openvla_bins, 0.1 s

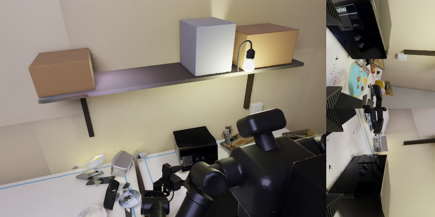R 386 321 1304, -89 0 46, 42 -42 81, 108. L 155 350 1273, 71 -20 68, 71 27 -66, 108. Camera 1060, -4 -87 -48

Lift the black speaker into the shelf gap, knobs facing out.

125 125 131 129 127 128 255 126 125 132 129 128 129 255
